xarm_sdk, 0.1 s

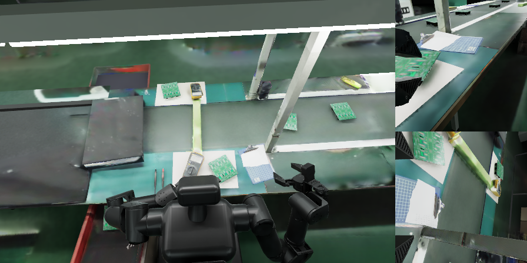R 267 -439 231, 75 34 -56, 39 -92 -3, 108. L 271 -121 73, 41 -74 -52, -24 46 -85, 32. Camera -199 1 1319, 55 -2 -83, -6 -100 -1
right.set_servo_cartesian([266.8, -439.1, 230.5, -176.6, -55.6, 20.4])
right.set_gripper_position(850)
left.set_servo_cartesian([270.5, -121.3, 73.3, -121.5, 0.5, -151.2])
left.set_gripper_position(249)

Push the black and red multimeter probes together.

left.set_servo_cartesian([279.9, -91.6, 77.4, -127.2, 4.8, -156.9])
left.set_gripper_position(255)
